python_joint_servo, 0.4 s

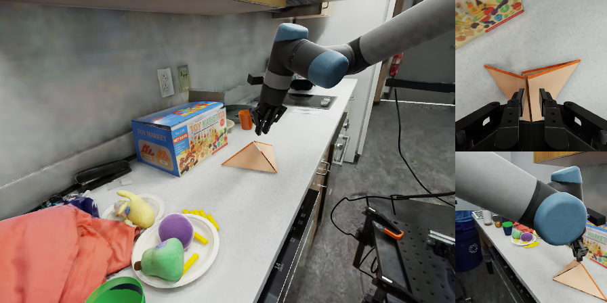R joints -216 -81 109 -135 -88 7, 558 -226 126, 26 -15 -95, -66 -75 -6, 21. Camera 422 457 402, 32 -83 -46, -94 -33 -5
arm.servo_j([-3.764, -1.406, 1.894, -2.365, -1.542, 0.116])
arm.gripper.move(0.021)

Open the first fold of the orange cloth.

arm.servo_j([-3.746, -1.390, 1.886, -2.326, -1.563, 0.102])
